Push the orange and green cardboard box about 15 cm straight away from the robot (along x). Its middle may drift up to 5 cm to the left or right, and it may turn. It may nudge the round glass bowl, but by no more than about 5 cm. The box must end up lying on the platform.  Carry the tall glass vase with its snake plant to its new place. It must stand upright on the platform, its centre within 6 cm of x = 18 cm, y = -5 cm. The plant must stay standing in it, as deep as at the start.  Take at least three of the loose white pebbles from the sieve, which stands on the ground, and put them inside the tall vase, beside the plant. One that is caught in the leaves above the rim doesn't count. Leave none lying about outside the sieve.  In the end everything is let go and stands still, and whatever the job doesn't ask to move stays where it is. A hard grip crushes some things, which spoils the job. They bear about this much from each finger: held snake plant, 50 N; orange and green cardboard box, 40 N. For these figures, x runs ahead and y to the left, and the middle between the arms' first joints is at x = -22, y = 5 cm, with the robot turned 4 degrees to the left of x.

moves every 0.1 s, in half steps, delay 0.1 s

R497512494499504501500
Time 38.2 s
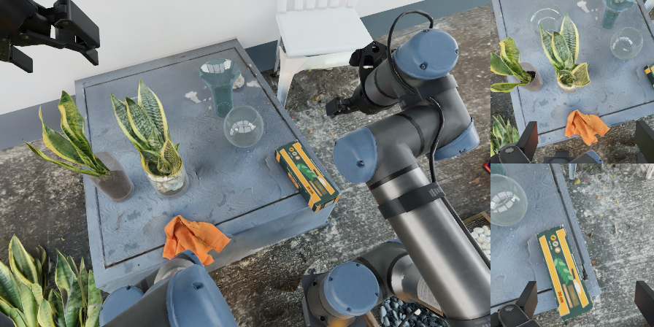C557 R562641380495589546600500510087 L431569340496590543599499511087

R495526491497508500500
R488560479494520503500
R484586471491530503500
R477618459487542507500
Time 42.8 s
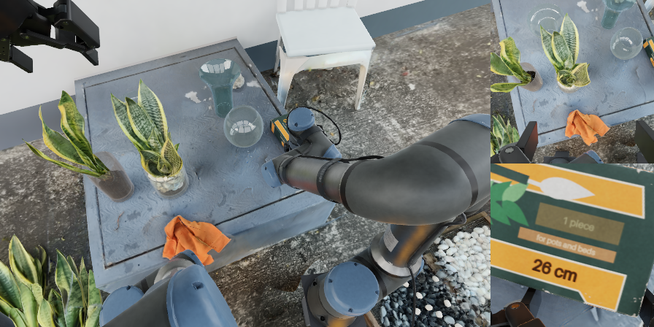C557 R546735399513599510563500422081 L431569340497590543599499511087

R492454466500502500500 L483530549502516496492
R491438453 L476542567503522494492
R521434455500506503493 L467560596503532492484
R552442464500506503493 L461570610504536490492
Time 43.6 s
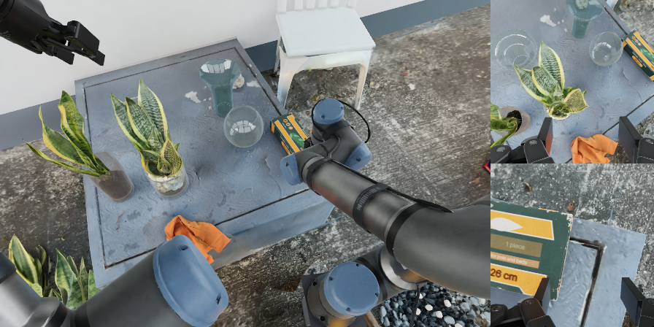C557 R562718388511599508556501417067 L421589370520588543596490475062

R644462468497514506483 L458578618504544490483
R642476458497514506492 L457580617504544490491
R636510439497514506487 L452584612506546489484
R627534428497516506495 L451586608506548489492
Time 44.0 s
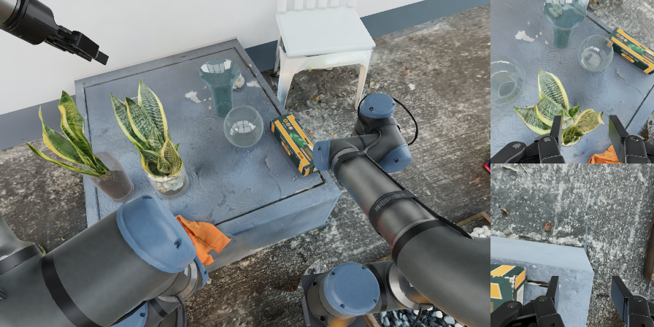C557 R589712381509599505548501412050 L413603392537585538585485449045

R608564416497514506492 L447592598505552487485
R597578413497512506500 L443598591505556487492
R578596408498510504500 L438608574507560485487
R568604407498510504500 L432614559507564485494
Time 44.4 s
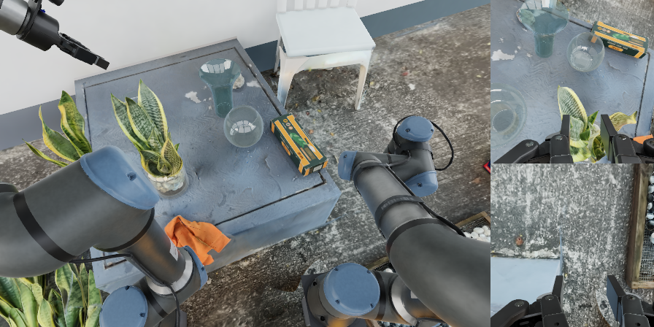C557 R608723366506600503541501409042 L403620410555580525562481424030

R554610406498508504500 L426620530509568483491
R550612408498508504500 L423622510507570485500
R544616408498506504500 L423622477507570482500
R541618407497508503500 L424620459506570483500
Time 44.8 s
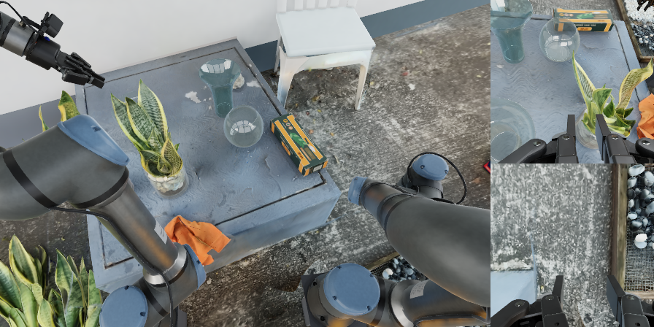C557 R619743350503600502536501407042 L390642414568573501522481404020

R539620407497506503500 L425616442507570482500
R539620407499508501500 L423614440507570485500
R539620407500506503500 L431616439507564485500
R539618407498508504500 L436620442506558486500
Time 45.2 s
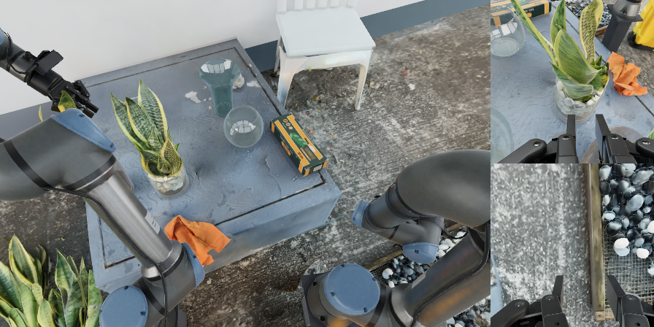C557 R627768331502600501531501405042 L375666403569565470471486405020

R534604417498506504500 L467614457504538490500
R530592427497506503500 L489604471503520494500
R521564452 L509572486
R515544466 L509546492
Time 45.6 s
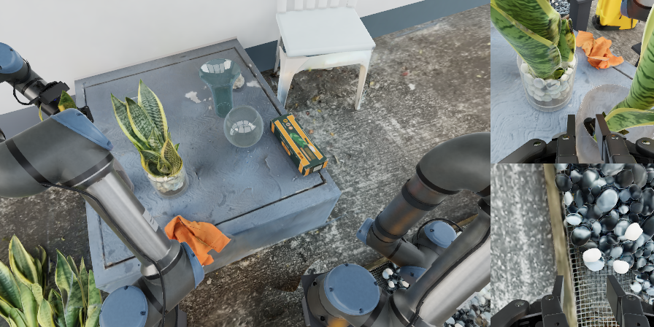C557 R633785317500600500527500404042 L371685397566563459455490411020

R507518487 L506518497
R503508494 L504506499
hold
hold
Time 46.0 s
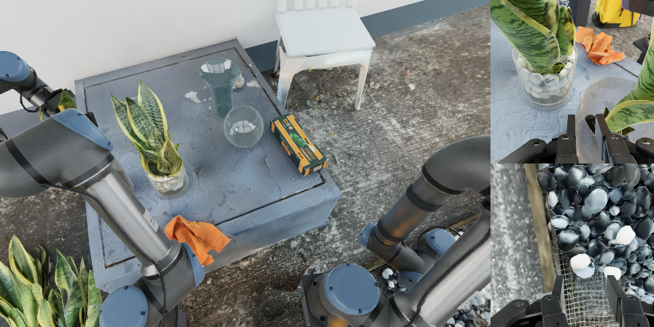C557 R634787316500600500527500404042 L372688396566563459455490411020

hold
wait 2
L509510495
L516520490
L527534482
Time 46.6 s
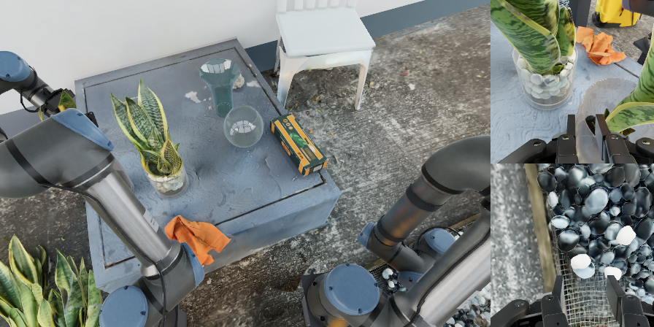C557 R634787316500600500527500404042 L373688396566563459455490411020

L533538479499502501500
L534538478
L532532481
L524526482
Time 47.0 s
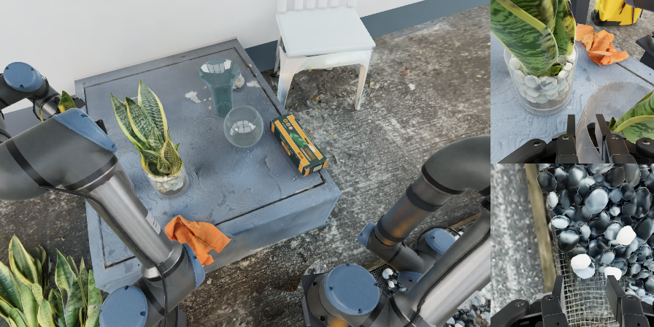C557 R634787316500600500527500404042 L378695392565563458454490412020

L523522486
L513512490499500499491
L506506497499500499491
L501500499500500500486
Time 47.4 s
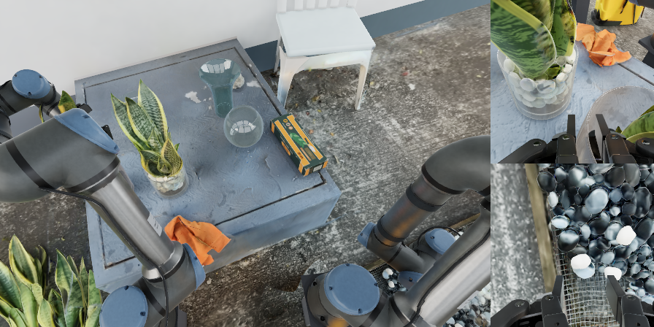C557 R634787316500600500527500404042 L382698390565563458454490412016

L500504500500500500494
L500504500500500500488
L500502500500500500491
L500502500500500500491
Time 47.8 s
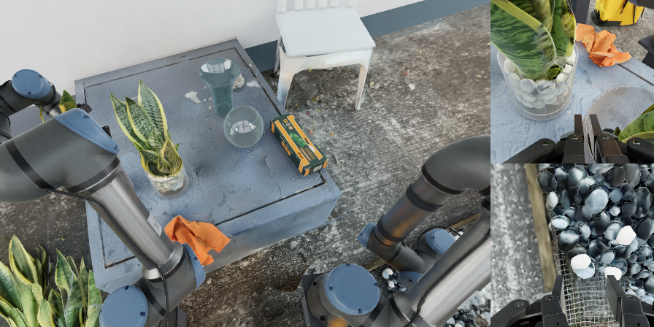C557 R634787316500600500527500404042 L382698390565563458454490412008

L500502500500500500491
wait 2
L500498500
L500494500
L500484500497500503491
L499474499497500506491
L499474499497500506491
L499478499498500504491
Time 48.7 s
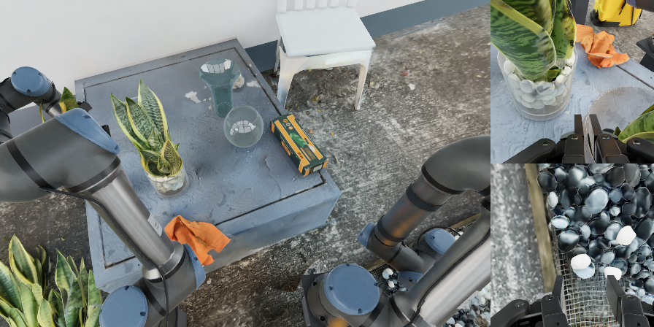C557 R634787316500600500527500404042 L382696390564564457454488412008

L500486500
L501490499
L501494499
L501494499
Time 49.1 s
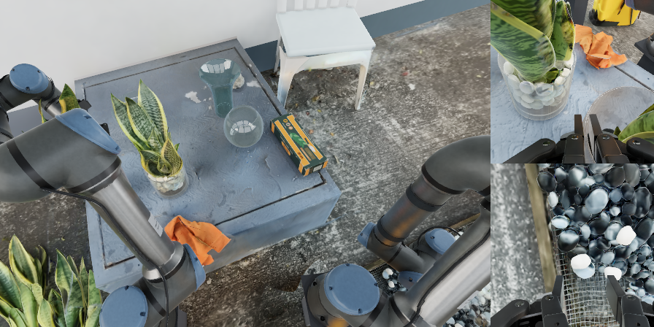C557 R634787316500600500527500404042 L382694390564564457454486412008

L501494499
L501494499
L501496499
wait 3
L500494500
L499488501500498500491
L499472501500496500491
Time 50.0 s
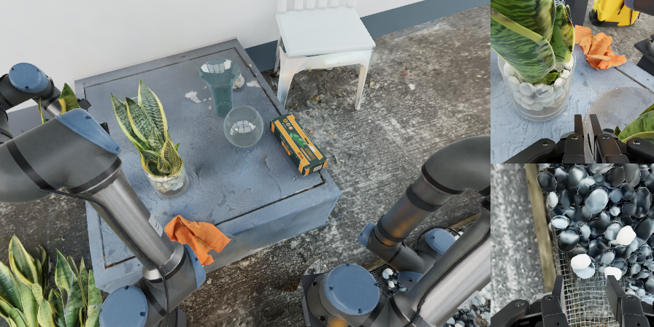C557 R634787316500600500527500404042 L382693390563564457454486412008

L497462503500494500491
L504456493500494500491
L512460486500494500491
L530462465
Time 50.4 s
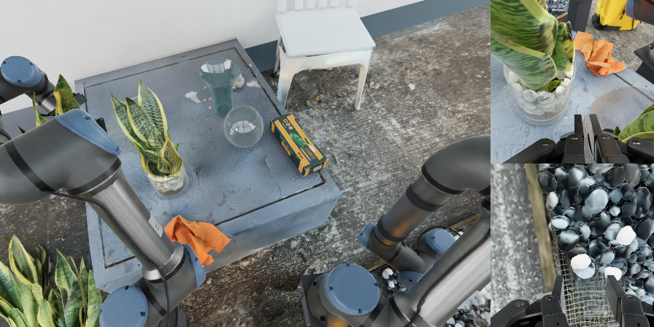C557 R634787316500600500527500404042 L382687389565564459457486411008

L542466454500496500491
L561466433
L569468428
L580468415
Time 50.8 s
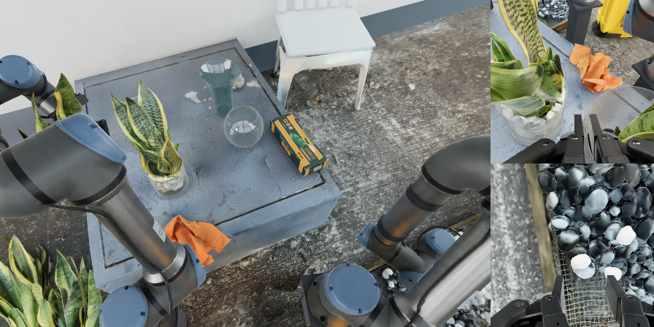C557 R634787316500600500527500404042 L391680380566564460459486410008

L582466413
L585466410
L585466410
L590466411
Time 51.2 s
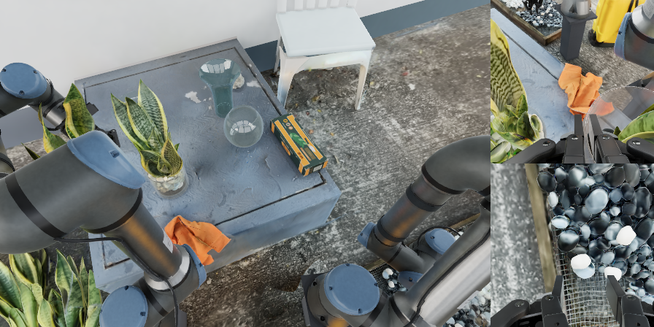C557 R634787316500600500527500404042 L406674364565564460459486410008

L590466411
L596470419
L601474426500502500491
L612480440500506500491
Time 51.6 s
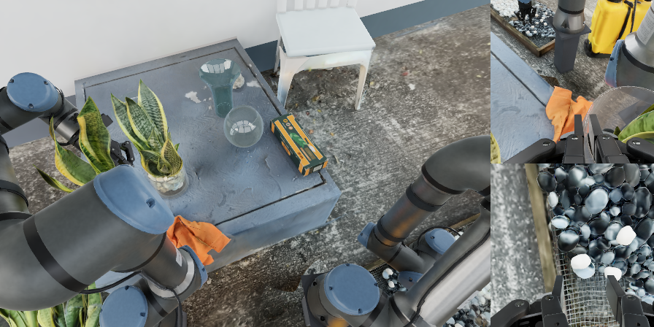C557 R634787316500600500527500404042 L423668348565564460459486410008

L616484447500508500491
L624492467500508500491
L626498479500510500491
L629506504500512500491
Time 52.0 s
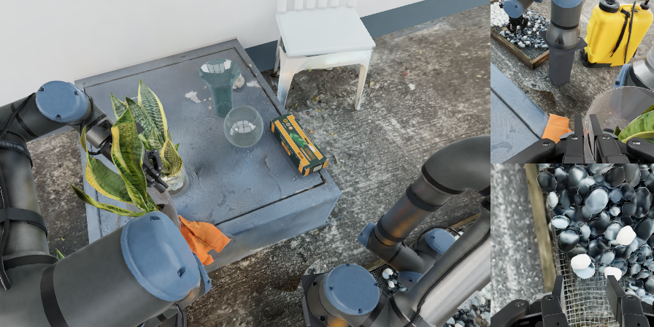C557 R634787316500600500527500404042 L445665339563564457454486412008

L626512515500514500491
L622520535500514500491
L618524545500514500491
L613530557500516500491
